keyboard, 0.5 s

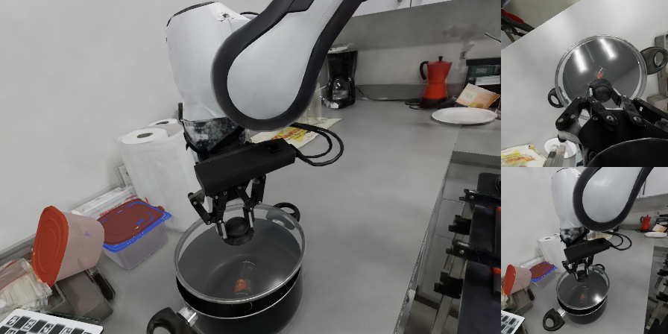R -70 305 377, -1 100 1, -90 0 -44, 47. Camera 483, -6 45 89, 99 14 0

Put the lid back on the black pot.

> w1 x40
